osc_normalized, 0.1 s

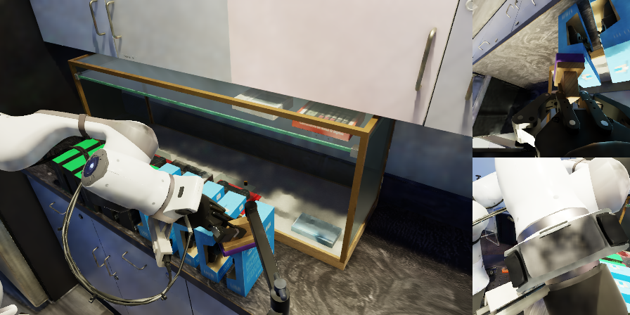R 291 -490 235, 27 -66 -70, 91 41 -3, 23. Camera -252 -552 793, 83 8 -56, 6 -100 -6

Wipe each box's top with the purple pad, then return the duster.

[0.000, 0.000, 0.053, -0.001, 0.004, -0.004, 1.00]
